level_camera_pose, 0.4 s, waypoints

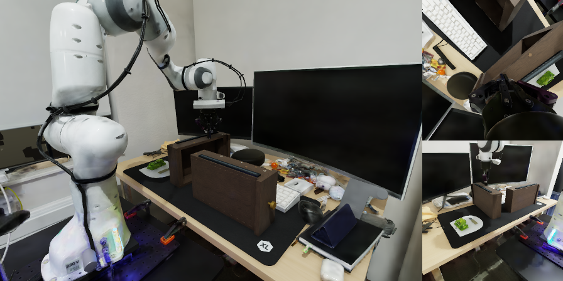R -17 277 992, 0 100 -1, -100 0 2, 6. Camera 488, -1 29 96, 100 3 0
R496569498500600499400500502006

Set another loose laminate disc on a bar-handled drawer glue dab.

R496570498500600500400500502000
